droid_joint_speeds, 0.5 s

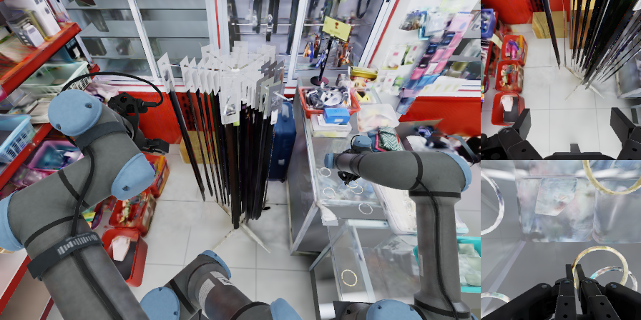R joints -92 -150 -78 -48 87 -2, 699 -475 18, -10 -6 -99, 0 -100 6, 5. L joints -45 -53 -110 -84 71 41, 372 370 632, 49 3 -87, -1 -100 -4, 87. Camera -64 76 1142, 63 4 -78, 5 -100 -1

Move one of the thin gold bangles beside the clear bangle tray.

[-0.01, 0.06, -0.01, -0.04, 0.00, -0.01, 1.00, 0.00, 0.00, 0.00, 0.00, 0.00, 0.00, 0.00]
